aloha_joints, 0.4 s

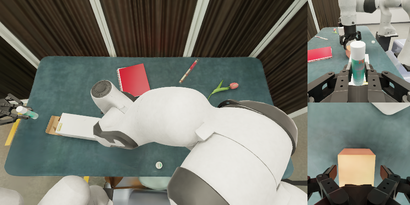R joints 30 22 17 -127 -12 146 72, 368 151 70, -2 -2 -100, -88 -47 2, 85. L joints 59 30 -2 -101 -31 67 110, 342 516 222, -5 -94 -33, -100 5 0, 23. Camera 137 -22 863, 39 2 -92, 4 -100 0
[1.029, 0.524, -0.043, -1.763, -0.536, 1.175, 1.918, 0.27, 0.516, 0.381, 0.304, -2.211, -0.201, 2.541, 1.263, 0.99]

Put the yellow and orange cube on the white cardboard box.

[1.029, 0.524, -0.043, -1.763, -0.536, 1.175, 1.918, 0.00, 0.535, 0.419, 0.284, -2.213, -0.227, 2.603, 1.301, 1.00]
